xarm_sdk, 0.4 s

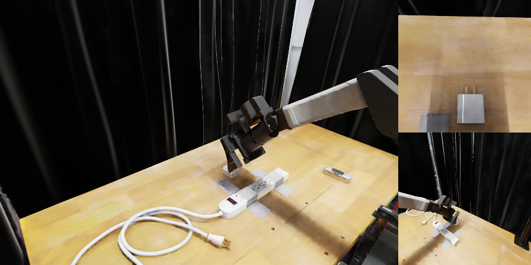R 598 -22 60, 66 1 -75, 1 -100 0, 74. Camera 153 521 543, 68 -57 -47, -64 -77 1
arm.set_servo_cartesian([598.3, -22.0, 59.7, 180.0, -41.0, 0.6])
arm.set_gripper_position(847)

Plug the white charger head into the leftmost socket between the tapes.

arm.set_servo_cartesian([615.1, -24.0, 41.2, 179.9, -41.0, 0.5])
arm.set_gripper_position(850)
